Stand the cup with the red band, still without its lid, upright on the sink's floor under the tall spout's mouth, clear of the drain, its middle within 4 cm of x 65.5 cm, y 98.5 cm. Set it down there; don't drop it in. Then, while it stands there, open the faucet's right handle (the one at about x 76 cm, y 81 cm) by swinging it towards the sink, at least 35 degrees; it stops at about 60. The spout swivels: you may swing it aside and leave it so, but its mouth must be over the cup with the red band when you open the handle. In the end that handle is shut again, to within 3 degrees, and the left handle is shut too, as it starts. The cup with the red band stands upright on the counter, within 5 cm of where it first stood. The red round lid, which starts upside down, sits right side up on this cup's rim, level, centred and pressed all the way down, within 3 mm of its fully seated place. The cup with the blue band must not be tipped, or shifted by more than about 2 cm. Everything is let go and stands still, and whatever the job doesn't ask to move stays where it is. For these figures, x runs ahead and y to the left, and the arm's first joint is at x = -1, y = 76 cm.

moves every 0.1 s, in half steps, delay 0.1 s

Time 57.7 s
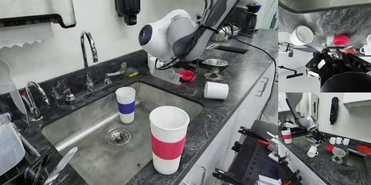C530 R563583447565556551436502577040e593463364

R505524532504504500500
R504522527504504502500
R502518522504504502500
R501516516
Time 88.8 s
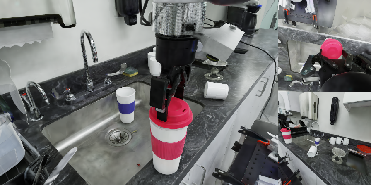C530 R518562332499600501445500416081e624469282

R500514500
R502512501
R502510501
R502508501
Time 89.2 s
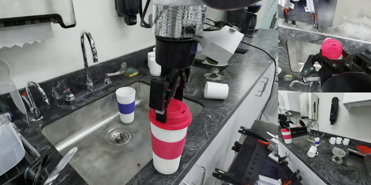C530 R518563332499600501445500416081e624469282

R502508501
R500506500
hold
hold
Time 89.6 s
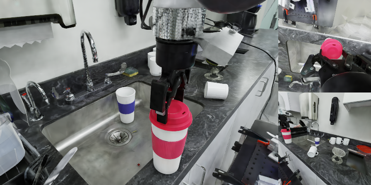C530 R518563332499600501445500416081e624469282

R504506497
R508510498498500495490
R511510497
R514514496498500495490
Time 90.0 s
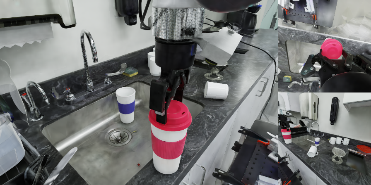C530 R518563332499600500445499416081e623468283

R518518496498500492490
R521520495498500492490
R522522496498500492490
R522522496498500492490
R522522496498500492490
R522522496498500492490
R522522496498500492490
R522522496498500490490
R522522496498500490490
R522522496498500490490
R524522497498500490490
R524522497500500491490
R524522497500500491490
R524522497500500491490
R524522497500500491490
R524522497500500491490
R524522497500500491490
R524522497500500491490
R513510500500500496490
R504498502503500499490
R504498502
R504498502
R504498502503500499514
R504498502
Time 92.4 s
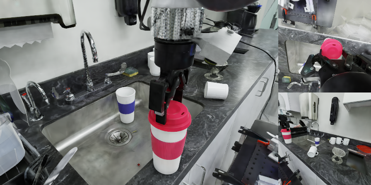C530 R517563332499600499446499416081e623468283

R504498502
R503498504
R503496504
R503496504
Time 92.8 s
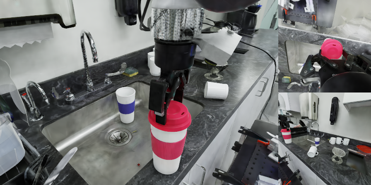C530 R517564332499600500446499416084e623468283

R503496504
R503496504
R503496504
R503498504
hold
R494498506
R487500511
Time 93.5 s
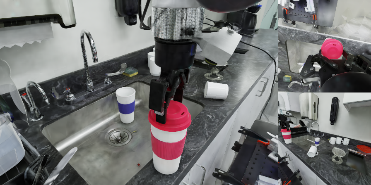C530 R518563332499600501446500416084e623468282

R475498518
R463498523
R447492528
R437486530
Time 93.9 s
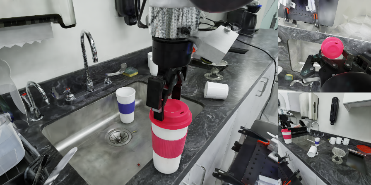C530 R515563336500600503445503417084e619468283

R432466530494498499500
R431448527493498501500
R446428521491498500500
R462414516491498500500
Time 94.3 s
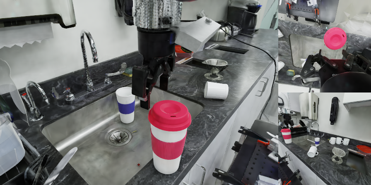C530 R508557342500600504445503416084e614466286

R482410517491500500500e497472544
R496410520491500500500e504476539
R499438511491500500500
R498464499491498500500
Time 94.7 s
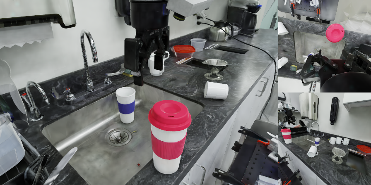C530 R507545347499600504445503417084e613464289

R496486491492498498500
R495494488492498498500
R495494488492498498500
R495494488494498499500
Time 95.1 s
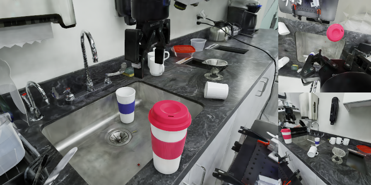C530 R507544347500600503445502417084e613463290

R494494490494498499500
R497496494
R497498496
hold
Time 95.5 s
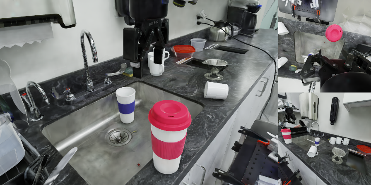C530 R506543345500600500446500416084e613462292

hold
hold
hold
hold
